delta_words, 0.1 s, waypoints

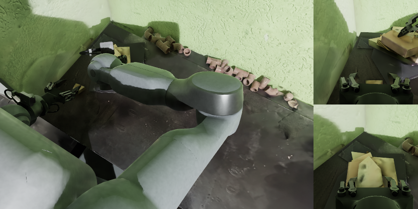R -181 774 557, -11 74 66, 99 0 16, 60. L -358 804 454, 36 50 79, 91 0 -41, 72. Camera 872, 0 91 41, 100 0 0

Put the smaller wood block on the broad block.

R right 2 tipaway 0 close 41 L up 1 tipaway 0 close 1
